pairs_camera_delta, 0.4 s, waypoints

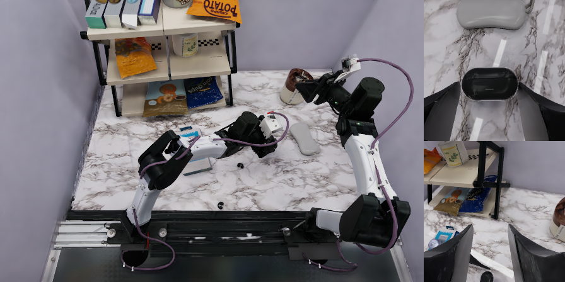R 298 -186 832, -53 -72 45, 82 -29 50, 45. L 220 1 1003, 86 -6 51, 33 82 -46, 69. Camera 959, 1 -50 -86

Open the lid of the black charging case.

R: position x=-5 y=-7 z=+7 rotation rx=+0.9 ry=+0.1 rz=+0.4 | L: position x=+9 y=-66 z=-31 rotation rx=+7.0 ry=+12.1 rz=-11.8 grip=-41
